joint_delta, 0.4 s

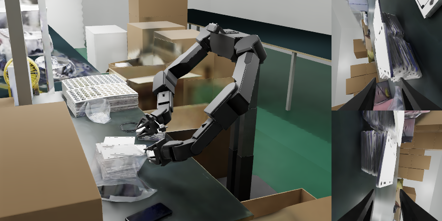R joints -47 8 89 -72 26 -6 50, 528 80 96, 92 27 -29, 28 7 96, 39. L joints 59 -47 -106 46 -5 31 45, 560 333 104, 57 -76 -31, -19 25 -95, 37. Camera 1004 1740 836, -33 -88 -34, -94 35 0

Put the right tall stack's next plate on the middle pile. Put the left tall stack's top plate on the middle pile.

R509480502557503486468502 L489532504457507502505501
